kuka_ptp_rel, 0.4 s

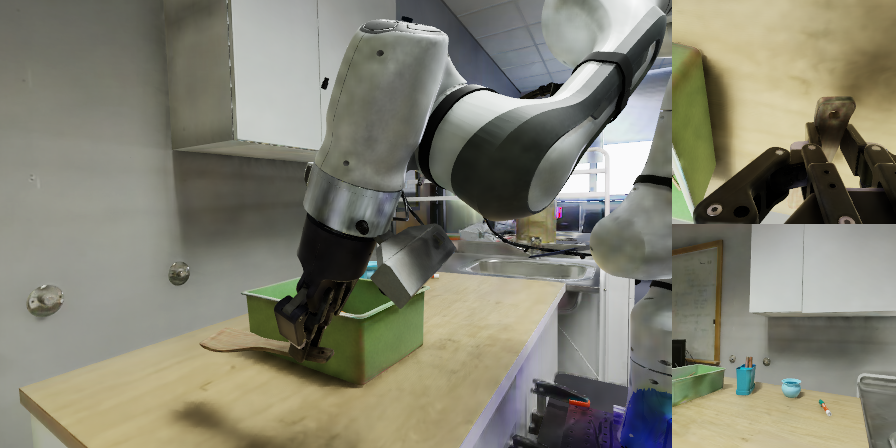R joints -44 -13 101 -124 -19 133 64, 369 452 124, 45 -11 -89, -7 99 -15, 23. Camera 75 786 292, 59 -81 -6, -81 -59 -4

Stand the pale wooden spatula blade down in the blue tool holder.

PTP_REL {A1 -6.51, A2 16.97, A3 7.31, A4 5.32, A5 -12.70, A6 -16.65, A7 -10.72}
GRIP(0.5)
